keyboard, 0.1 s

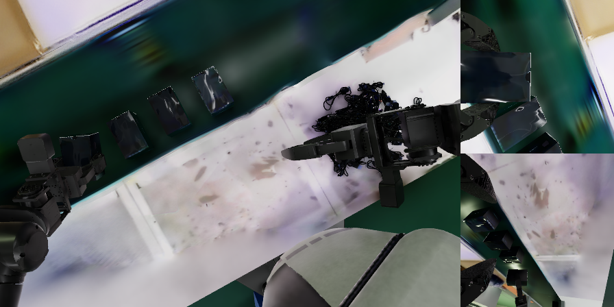R 137 676 34, -71 70 -7, -67 -70 -25, 92. L -379 778 22, -10 89 45, 99 7 9, 72. Camera 890, 0 100 4, 100 0 0

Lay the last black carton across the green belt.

L> a5 f5 s1 k1 q4 l1 x7
